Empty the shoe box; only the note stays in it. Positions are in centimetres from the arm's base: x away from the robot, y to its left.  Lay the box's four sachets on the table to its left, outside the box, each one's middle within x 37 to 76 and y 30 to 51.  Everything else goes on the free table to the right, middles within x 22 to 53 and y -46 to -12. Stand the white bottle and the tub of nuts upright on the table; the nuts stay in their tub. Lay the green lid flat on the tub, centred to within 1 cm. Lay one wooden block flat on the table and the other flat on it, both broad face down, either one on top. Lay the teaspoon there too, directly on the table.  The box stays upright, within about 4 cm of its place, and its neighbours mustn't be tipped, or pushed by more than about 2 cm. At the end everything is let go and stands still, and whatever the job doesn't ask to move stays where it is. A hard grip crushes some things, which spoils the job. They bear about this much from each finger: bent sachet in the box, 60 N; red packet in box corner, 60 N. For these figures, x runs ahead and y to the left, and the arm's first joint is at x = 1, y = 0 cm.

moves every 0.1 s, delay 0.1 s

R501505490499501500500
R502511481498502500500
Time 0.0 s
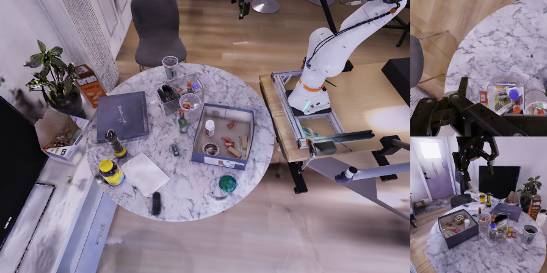C558 R536657515496596526532526409088e657596474

R504519465496503500500
R505525453494504500500
R507531441493506500500
R509535433492507501500
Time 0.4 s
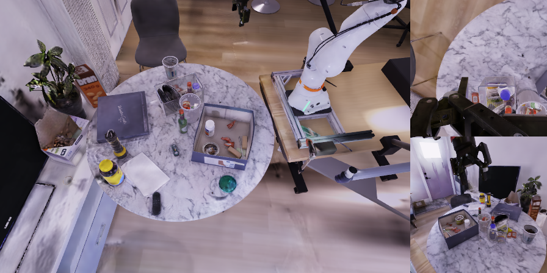C558 R537663504499597522530522407088e657596473

R510539428492507501500
R510541425491508501500
R511542425491508501500
R511542425491508502500
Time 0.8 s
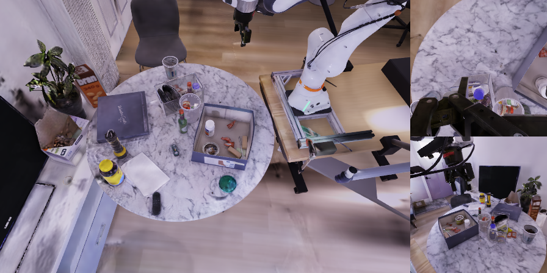C558 R539674485501599515524515404088e659596473

R511541427491508502500
R511539429491508502500
R510535436492508501500
R508531443493507501500
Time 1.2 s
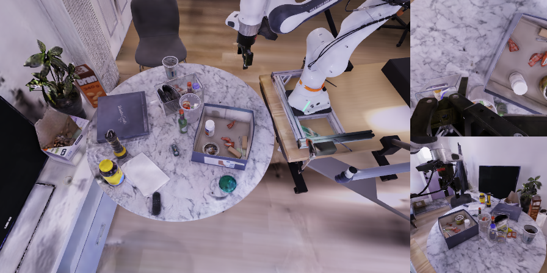C558 R542686463501600507518507402088e659597473

R506526453494506501500
R504523460495505501500
R501515474496504500500
R500509485497503500500
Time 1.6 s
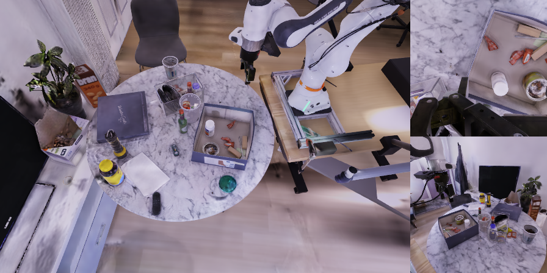C558 R545694448500600502513502401088e658596474

R498504492498503500500
R498502494
R498502494
R498502494
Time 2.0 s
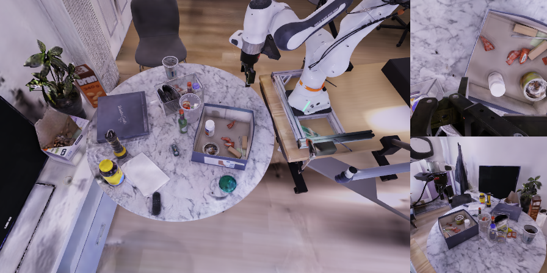C558 R545695447500600501512501401088e657596473

R499502495
R499501497
R499501498
hold
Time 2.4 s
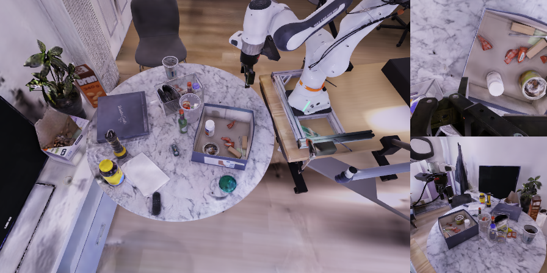C558 R544695446500600500511500401088e657596473

hold
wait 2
R494508498500500500492
R487517496500500500492
R478532493500501500494
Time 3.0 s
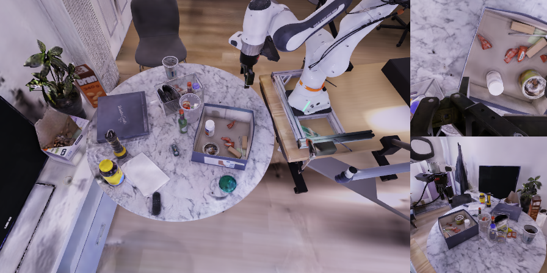C558 R543696446500600500511500401083e655595473

R471545491
R462559489500502498500
R455569487501503498500
R449574486501504497500
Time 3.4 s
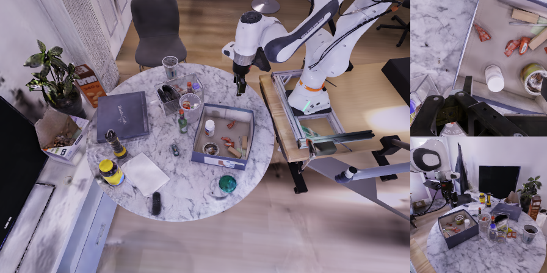C558 R534711442498600499509499400080e639593469

R443577485501504497500
R441576487502503498500
R440575489502503498500
R445567491502502498500
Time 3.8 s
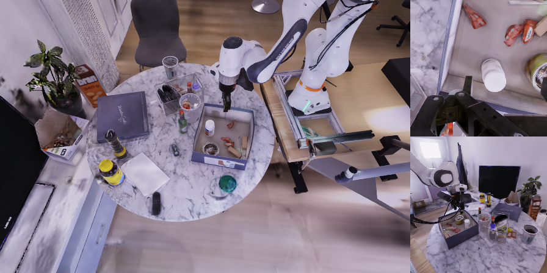C558 R520733437499600498504498400080e612596464

R450559492
R458545495
R464535498
R474520501
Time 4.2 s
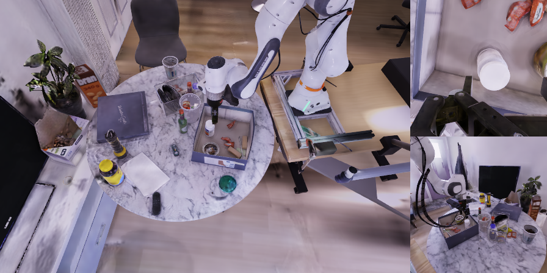C558 R510749433501600498502498400080e592603460

R482508504
R488500507
R491496508
R493496508
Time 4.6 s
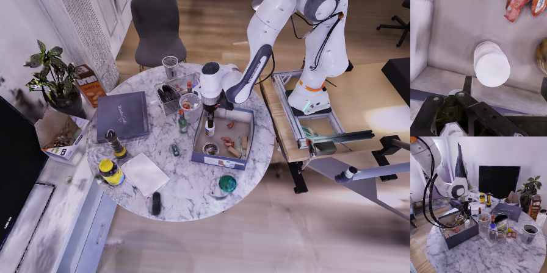C558 R507752432501600498502498400080e587607460

R494496509
R496497508
R498498506
R500499504
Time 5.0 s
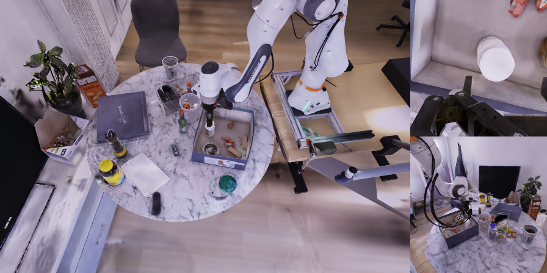C558 R505752433500600499503499400080e587607460

hold
hold
hold
hold
hold
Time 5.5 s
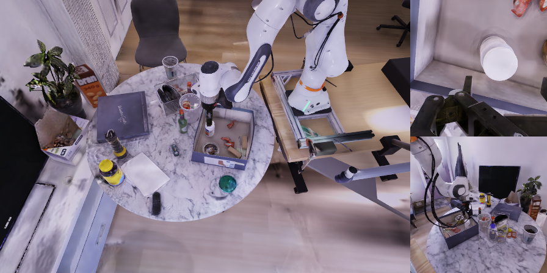C558 R505752434500600500503500400080e587607460

hold
hold
R500514499
R499528499
R498538498500501501500
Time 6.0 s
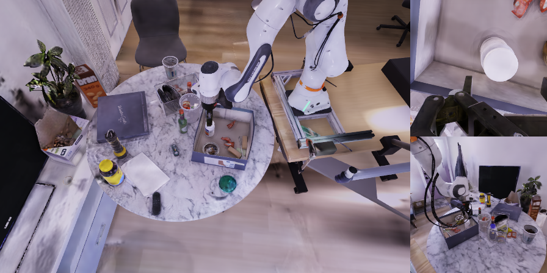C558 R505752434501600500503500400080e586607460

R496543498
R495541497
R494535497
R493527496
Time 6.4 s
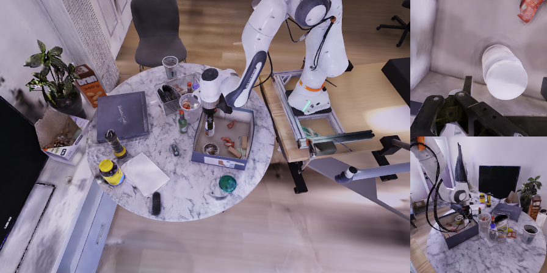C558 R507763435502600500502500400080e580612459

R492521496
R493518497
R494516497
R494514497
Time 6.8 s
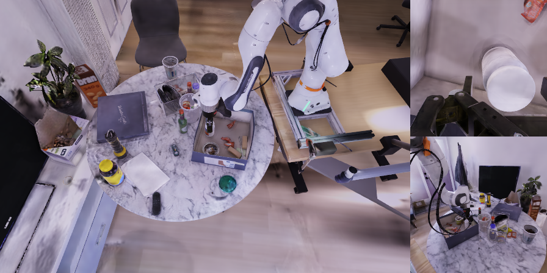C558 R506768435502600500502500400080e577615458

R497512498
R500510499
R502508499
R502506499
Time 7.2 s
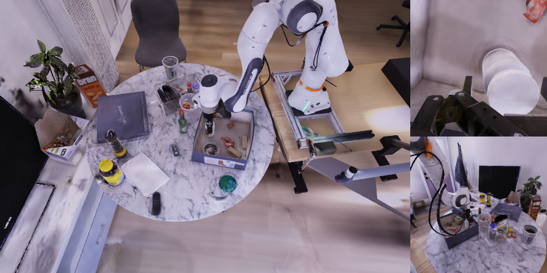C558 R506770435502600500502500400080e576616458

R502505499
R501505499
R501505499
R501505499
R502504499
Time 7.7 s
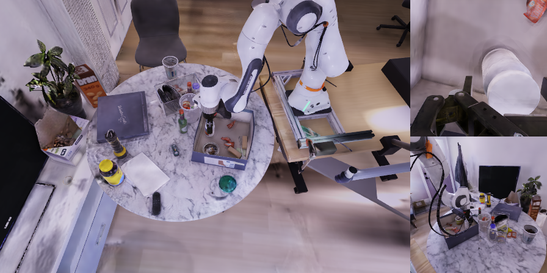C558 R506771434501600500502500400080e576616457

R501503500
hold
hold
hold
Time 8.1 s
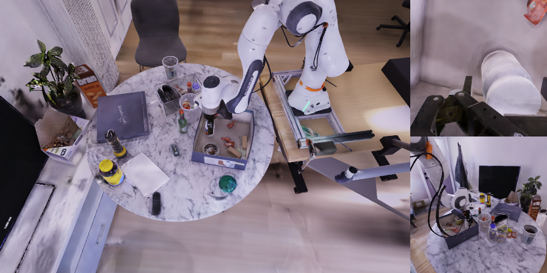C558 R507771434500600500502500400080e575617457

hold
hold
R500499500500500500460
R500499500500500500460
R500499500500500500460
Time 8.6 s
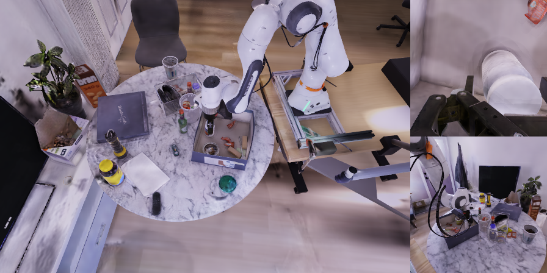C558 R507771434500600500502500400067e575617457

R500499500500500500460
R500499500500500500460
R500499500500500500460
R500499500500500500460
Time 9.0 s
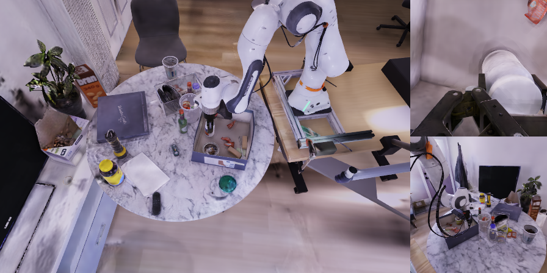C558 R507771434500600500502500400053e575617457

R500499500500500500460
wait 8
R502488499
R503476499
R507457500
R512441501
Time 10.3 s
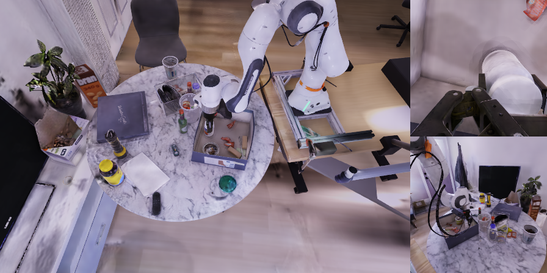C558 R505768434498600500502500400053e579613458

R517423508
R521412514
R523410531
R524413544498499498490
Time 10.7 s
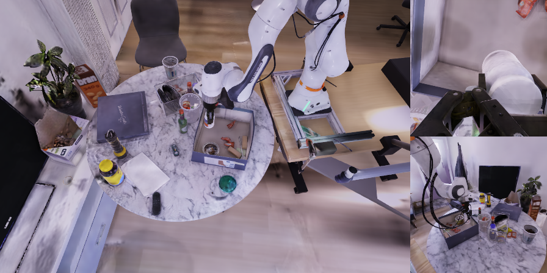C558 R506748437498600502502502400053e590605460

R523429562498499498490
R521444574498499498490
R518466583497499498490
R515481586497499497490
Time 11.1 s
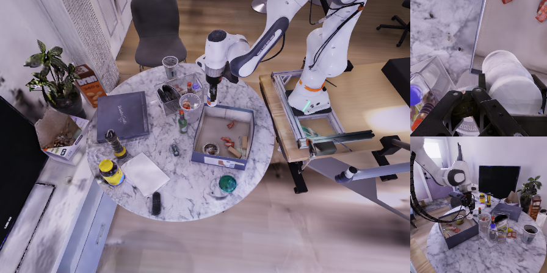C558 R510725460498600503501503400053e609595468

R512496587497498497490
R508505586497498498490
R505512585497498498490
R501517584497498499490
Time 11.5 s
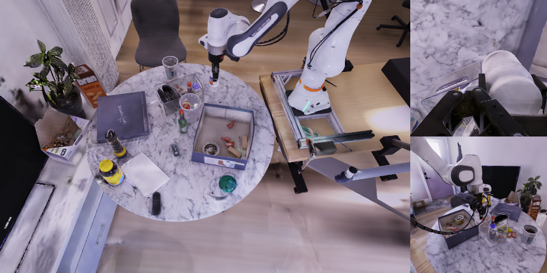C558 R513723485499600503501503400053e613594472

R496523584497498499490
R491527584497498500490
R487535585497498500490
R486541585498498500490
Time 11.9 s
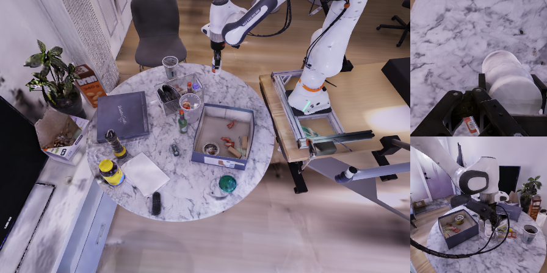C558 R516728512500600502501502400053e608596477

R485550581
R485558577
R484565563
R484570552
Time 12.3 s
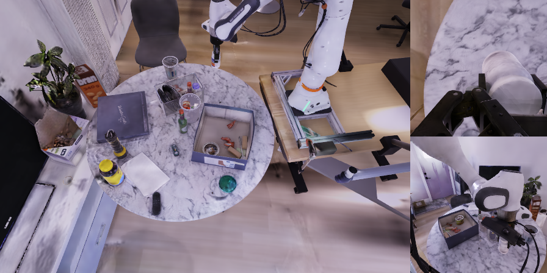C558 R516742539501600501501501400053e593604485

R484569535
R484566522498498501490
R485557512498498502490
R486549506498499502490
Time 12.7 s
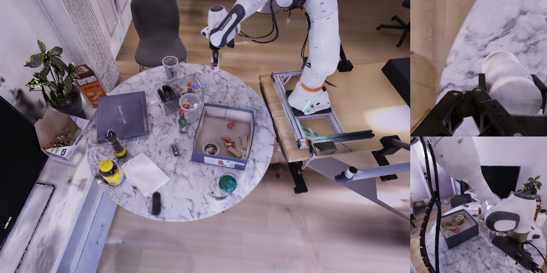C558 R516761547502600502502502400053e581614492

R487536504498499502490
R488527503498499503490
R488518503497499503490
R490513503497499503490
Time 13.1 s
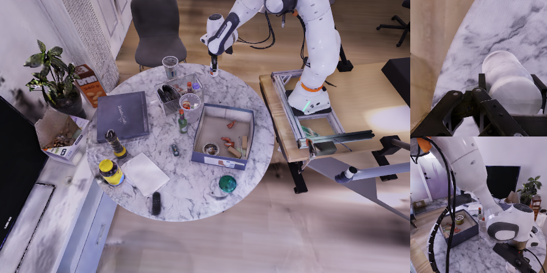C558 R515769547502600502502502400053e576620495

R491509503498500503490
R492507502498500503490
R492507501498500502490
R492507501498499502490
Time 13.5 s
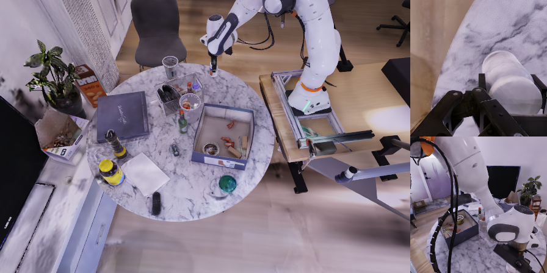C558 R514770548502600502502502400053e575621496

R492507501498499502490
R494506501
R496505502
R498503502
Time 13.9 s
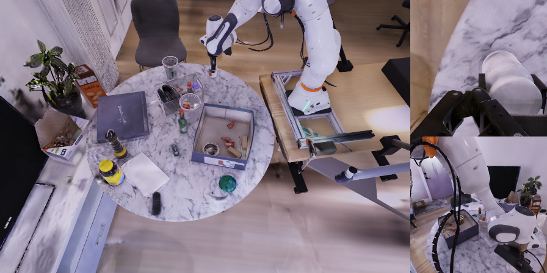C558 R513771548501600500502500400053e575622496

hold
hold
R500498499
R500498499
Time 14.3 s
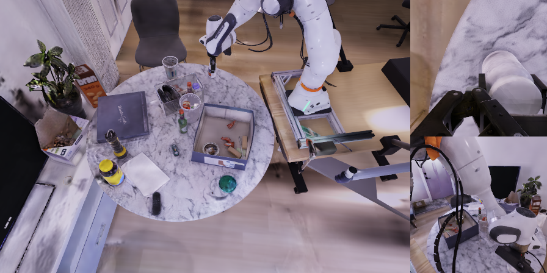C558 R512772548500600500503500400053e574623497

R501498499
R501498499
R501498499
R501498499
R501498499
R501498499
R501498499
R501498499
R501499499
hold
R501499499
R501499499
R502500499
R502500499
R502500499
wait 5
R500500500500500500516
R500500500500500500516
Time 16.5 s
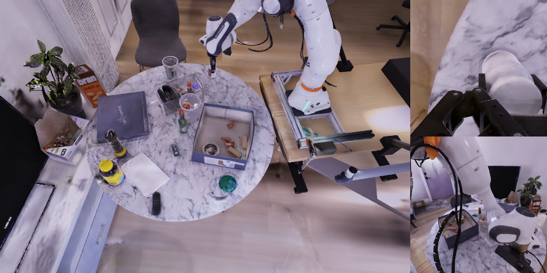C558 R512771548500600500503500400053e574622497

R500500500500500500516
R500500500500500500510
hold
hold
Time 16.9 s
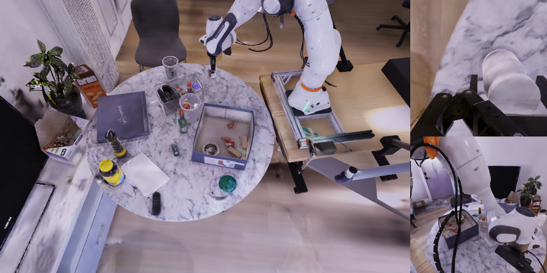C558 R512771548500600500503500400069e575622496

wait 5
R500489500
R500478500
R500458500
R503443498
R504427489
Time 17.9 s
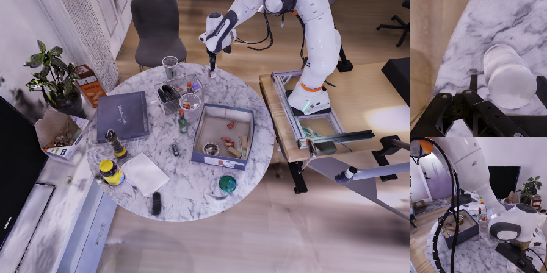C558 R511764549499600500503500400069e578617494

R506417480
R507421458
R507429441
R508450423
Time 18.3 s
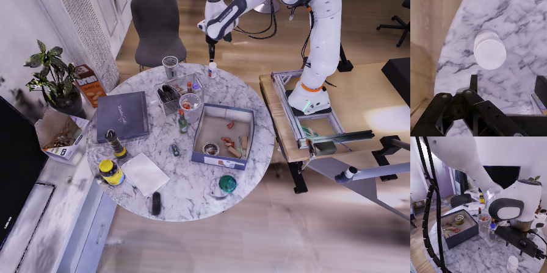C558 R509743542498600499503500400069e588608488

R508467414
R509486410
R508498410
R506507412
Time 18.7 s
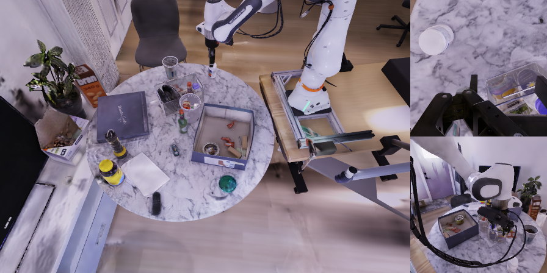C558 R509733516499600498503498400069e599600479

R502512415
R500516417
R498518418
R497519418
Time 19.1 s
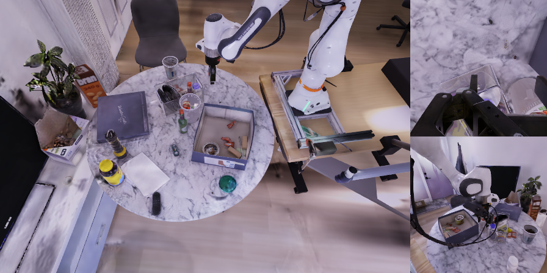C558 R510737483500600498503498400069e601598472

R495520418
R493523418
R491525417
R490526417
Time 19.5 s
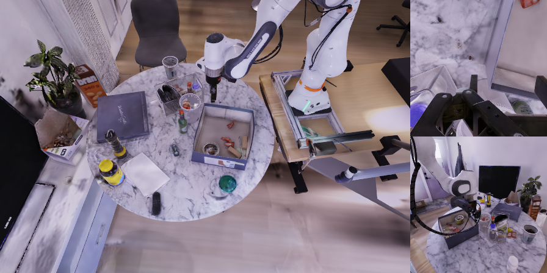C558 R510742456500600498503498400069e598600466

R487526416
R484526418
R483526419
R483525429
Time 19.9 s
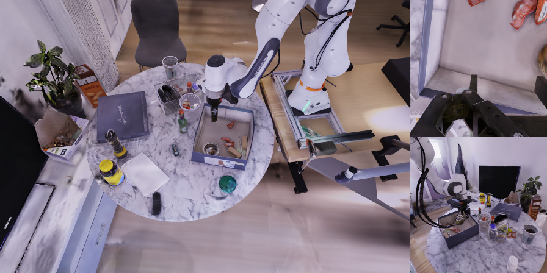C558 R511747429500600499503499400069e593603458

R483523437
R483520451
R484517461
R485513476
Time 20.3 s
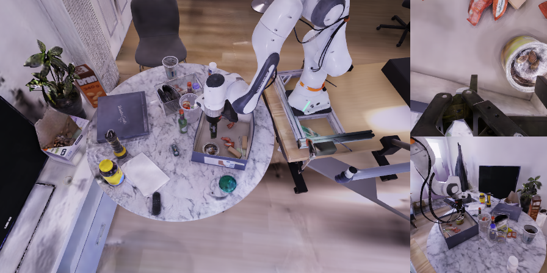C558 R509751413500600498503498400069e588607452

R487509488
R489507496
R490505499
R491504499
